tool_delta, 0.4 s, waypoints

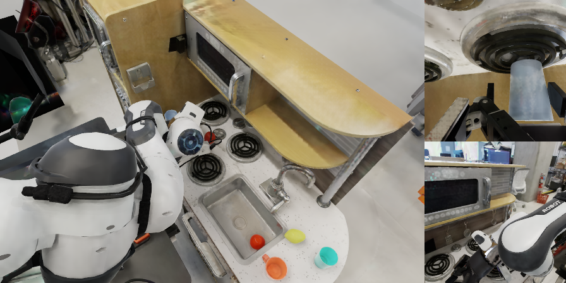R -136 791 664, -24 65 72, -95 0 -32, 64. Camera 912, 0 81 59, 100 0 0

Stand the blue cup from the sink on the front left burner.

R497500497499499500499
